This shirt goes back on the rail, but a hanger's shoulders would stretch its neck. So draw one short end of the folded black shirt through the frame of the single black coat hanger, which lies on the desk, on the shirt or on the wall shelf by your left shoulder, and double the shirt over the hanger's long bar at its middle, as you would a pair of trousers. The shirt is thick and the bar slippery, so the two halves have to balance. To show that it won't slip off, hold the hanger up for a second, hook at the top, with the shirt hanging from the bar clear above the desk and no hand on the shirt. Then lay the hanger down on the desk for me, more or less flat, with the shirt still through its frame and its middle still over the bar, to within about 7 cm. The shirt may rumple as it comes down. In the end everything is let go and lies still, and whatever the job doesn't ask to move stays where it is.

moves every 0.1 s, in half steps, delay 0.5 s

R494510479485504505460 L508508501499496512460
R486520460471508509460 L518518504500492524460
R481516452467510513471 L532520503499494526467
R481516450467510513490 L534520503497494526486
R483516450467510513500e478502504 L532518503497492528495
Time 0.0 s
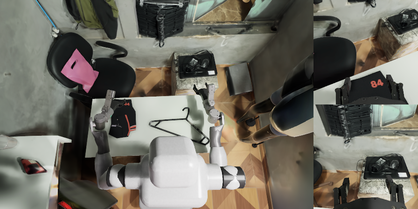C570 R568785390484529594599502516073e582776247 L434787364523559578596498473073e427773239

R483516452467510513500e477502510 L536518506499494526500
R481514454467508511500 L536518506499494526500
R478510456467508513500 L532520503499492526500
R482512456467510513500 L532522503497492526500
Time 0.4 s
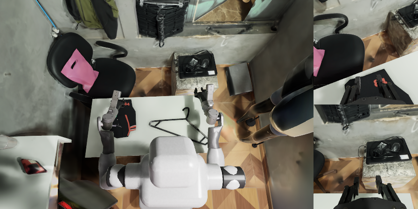C570 R565789382486547587599511510033e577777246 L435790365508562578597514479032e430774239

R487522446461508508500e579490532 L534524503497494526500
R481528434453508511500e557490536 L534522505497494528500
R479530428448508513500e555488534 L532524505497492528500
R478532423446510513500e712418574 L532522505497492526500
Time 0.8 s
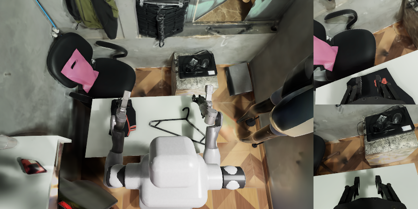C570 R561794371487566574598521499032e572777247 L440794366489562577593534485029e436776241

R484538416443510510500 L532522505497494526500
R498552403435510505500e721352597 L530526505497494526500e559506510
R514556405438512502500e658364583 L528528503498494522500e559504508
R530538443460512496500e587408551 L522522500497496512500
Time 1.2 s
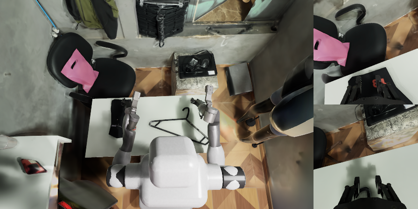C570 R558796365485577562595528489032e583775252 L444798366471559575584553491029e443778244

R518522478489504493500 L512518501
R493518485 L506516503
R490520479e516482502 L506518501
R492518481498500500500e519476506 L502516498
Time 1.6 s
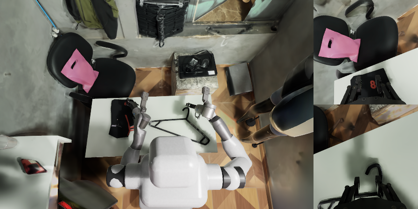C570 R550800353476589538591534476032e610762264 L449802367456553573573568495029e452779247

R499512488 L502514498
R497508490 L502512498
R497510490498500500500 L502512498
R497514488e511482509 L502512498
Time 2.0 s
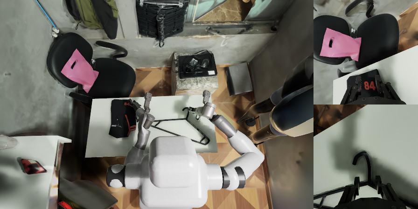C570 R552805347480594529591529469032e620752269 L451805368453552572570571495029e457779247

R495512487e513478511 L502512498
R503506494 L502508498
L502506498
L502504498
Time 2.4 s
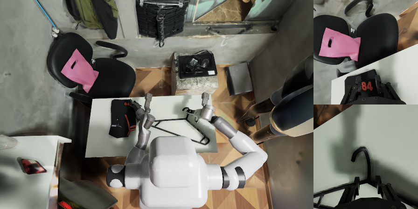C570 R551807344480594528591529469032e622749269 L452807368453552572570571495029e458779247

hold
hold
hold
R497512506499502486500 L494506501498496498500
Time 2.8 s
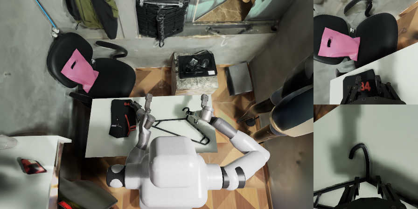C570 R551809342480594527591528469032e623747270 L452808367453552572570571495029e458779247

R495524510499502472500 L488512503496492498500
R481528508499500472500 L483512504496492498500
R487526509501500474500e481448589 L485510505496492498500
R499514510502500482500 L490504503498494500500
R501508512501498492500 L492504503498496500500
R499514508 L490506503498496498500
R497516506e496486516 L487506505496494498500
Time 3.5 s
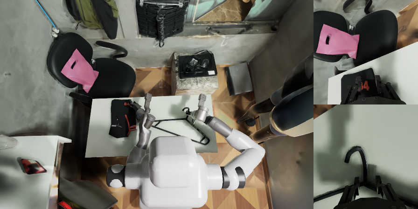C570 R551813343492596527593516467032e619748275 L451810367452554569571570496029e460779247

R498510502e500480518 L494504503
R504508504 L496502504498496500500
R506512505 L494504503
R504516504 L490506503498494498500e495500514
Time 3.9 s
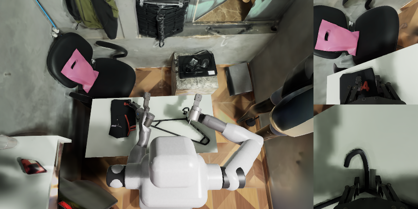C570 R550816344502596527594507467032e617742285 L448812368449555566572569497029e461779249

R502512502e497490510 L490504503
R498508498e499490510 L492498503
R500506498 L496498502
R502506498
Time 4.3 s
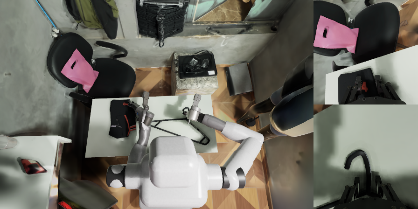C570 R549818345502596527594507468032e617740287 L447813368448557564573569498029e462779251

R502506498
R502504498
R502504498
R502506496
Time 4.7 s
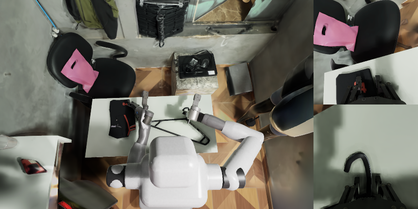C570 R549819346502596527594507468032e617739289 L446814369447558562574568499029e462779252

R502504498
R502504498
R502504498
R502504498
R502504498
R502504498
R502506498500500498468 L500506500500500500471
R502508498500500498468 L500512500500500500471
R498504496500500500480 L500510500500500500483
R496504498500500502489 L500512498500500500488
R496504498498500500489e499490508 L502514498500500500488
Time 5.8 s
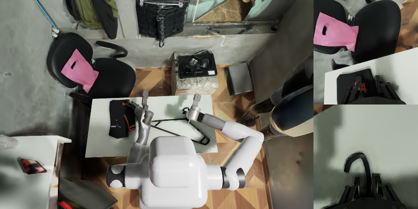C570 R549819346502596527594508468032e617739289 L446814369447558562573568499029e462779252

R498504496498500500489e501486510 L502514496498500498489
R500504496 L502512496
R500504496 L503510494
R500504496 L505510494
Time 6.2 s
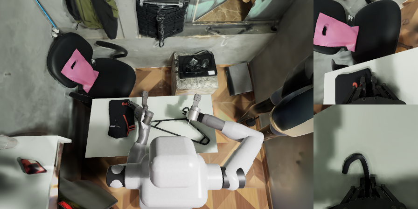C570 R550820346502596528594507467011e616739289 L445815369447557563573569499013e462779252

R501504494 L504510496
R501504494 L502508496
R500504496 L502508496
R500504496 L502508496
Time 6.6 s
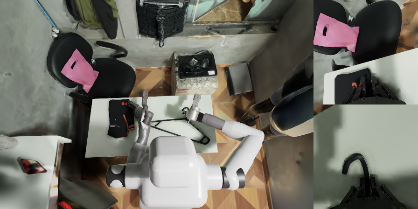C570 R549820346502596527594507467011e616737290 L445815369447557563573569500013e462779252

R501504494 L502506496
R501504494 L502506496
R500504496 L502506496
R500504496 L502506496
R501504494 L502506496
R501504494 L502506496
R500504496 L502506496
R500504496 L502506496
R500490498500498500490 L522496486498514500490
R500476500 L541486474498530500490
R502464502506488499490 L556486465500540502490
R501456506512480499490 L562484466502544502490
R504462502514476497490 L570486467502546500490
R504466502514474497490 L574488467504548502490
R502466500516470498490e530464485 L580492466504548502490
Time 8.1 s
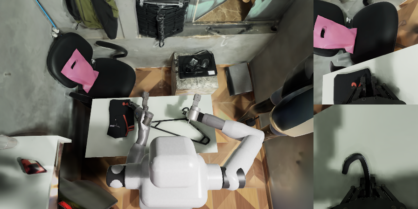C570 R550819346502596527594507467011e617737290 L448815368452558565573568494013e458779250

R504464502520470498490e534460481 L584494464502548502490e444480474
R506462501522468500490 L586492469502546500490e457484484
R506460499522466500490 L588492469502542500490
R508458499522466502490 L590492469504538500490
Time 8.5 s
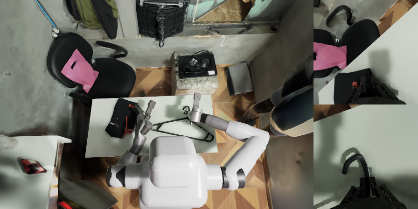C570 R550813346500594534598507481011e621733288 L461814361474559577568567472012e442778241

R504458498524466504490 L593492471504536500490
R508458499526466505490 L591490473502534500490
R508458497523466506490 L589488473504532500490
R510458497523466508490 L585488473504528500490
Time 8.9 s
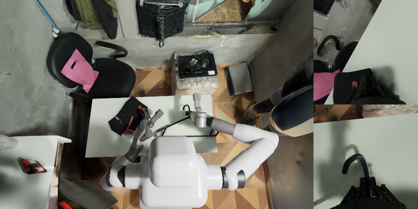C570 R551806347491588547600508505011e628726283 L478815353500559581556567451012e431774237

R510458499525466511490 L583490470502526500490
R510460499523468512490 L577490470500524498490
R512462499523468512490 L576490468498524496490
R514464501523470512490 L570488465496524496490
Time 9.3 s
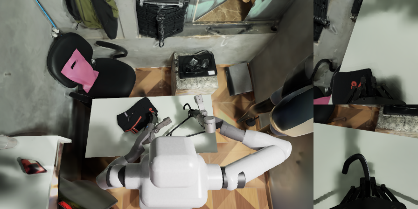C570 R552798347474578557594508532011e635719272 L496815347519559578542567439011e427773239

R514468501521470514490 L564488464496524496490
R514472501516472516490 L554488461496524496490
R516476504516474516490 L546490459498524498490
R512476503514474516490 L539490458498526498490
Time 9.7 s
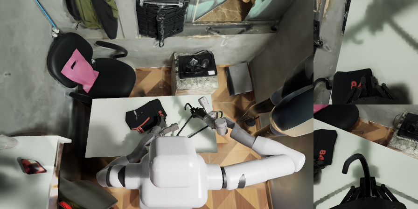C570 R552789347452564560582508557011e640713261 L511815340533560573531566432011e427773243

R510480501513476513490 L533490455496526498490
R508480503513478513490 L522494458496524500490
R506482503511480513490 L521498456496526500490
R504492504505490507490 L514502457496524500490
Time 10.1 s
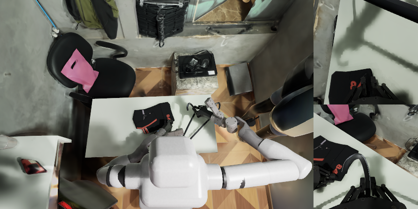C570 R553782347432549555566507575011e642709255 L523815331546562563521562424011e426772246

R500498504 L508504461496522500490e480488500
R496496502 L504502476498514500490
R498496502 L501498494
R498496502
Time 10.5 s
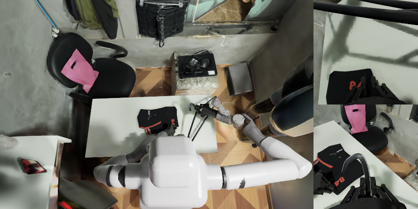C570 R555777346419536546551506586011e642710256 L529815322557565551508558419011e423770248

R496496502
hold
hold
hold
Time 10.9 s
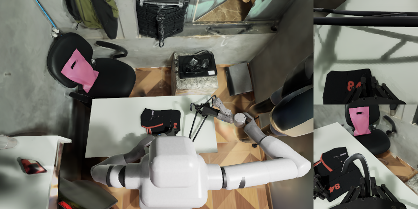C570 R555777346417534544549506587011e641711257 L531816315563566542498555417011e420769248

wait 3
L500498500500500500520
L500496500500500500520
L500494500500500500517
L500494502
L485480492494496497500
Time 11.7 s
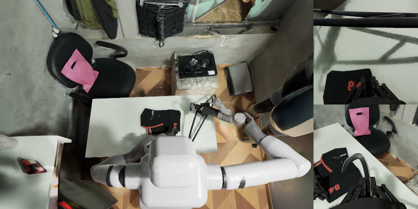C570 R555776347417534544549505587011e641711257 L531816315563566542498555417011e420769248

L470468483488492495500
L457464486483486494500
L454468493479484494500
L447470511477482492500
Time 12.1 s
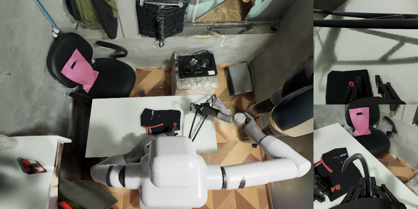C570 R555776347417534544549505587011e641711257 L531815315563566542498555417029e419768248

L438474520473480491500
R470496495503494506490 L435478526473478491500
R441492492505490513490 L439478526475478491500
R453496491503492510490 L458486520484486496500
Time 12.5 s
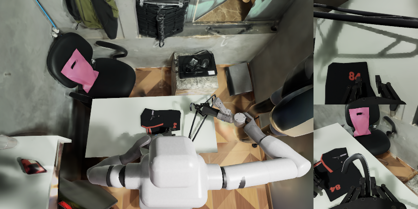C570 R555776347417534544549505587011e641711258 L525810312562568539505547412030e415766245

R455498491501492510490 L458484520482486496500
R443494492503490512490 L450482517475484491500
R453496491503490508490 L458484522484486494500
R455498491503492508490 L456490520484486496500
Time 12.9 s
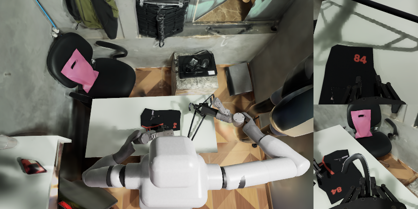C570 R551775346415530543546506588011e641712259 L514805315562571534520527406030e411763242

R443496492503490510490 L452490515475482491500
R453498491501492508490 L458492518482486496500
R455496491503492508490 L458496518482486496500
R443494490505490513490 L452494517477482492500
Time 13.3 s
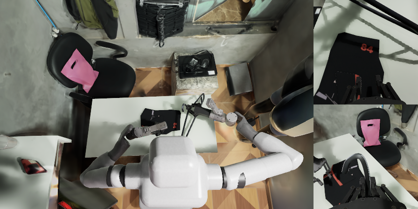C570 R540773344410522537540507591011e639716265 L505802318562573529530513405030e410761242

R451496491503490510490 L458496520484484494500
R454500493503492508490e480534518 L458500516482486496500
R442496494503490510490e473542523 L453502511475484493500
R453496491501492510490 L460500518484486494500
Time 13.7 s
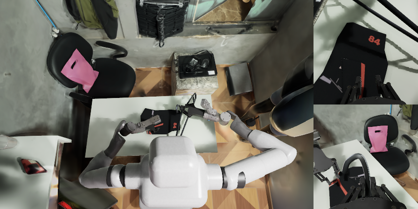C570 R530772343407516533534508594011e636720270 L497800320562574524539498408030e409760241

R454498495503492508490 L462502516483486494500
R442498496505492511490 L454504513475482491500
R450496495503492508490 L460502516482486496500
R452500495503494506490 L460502516483486494500
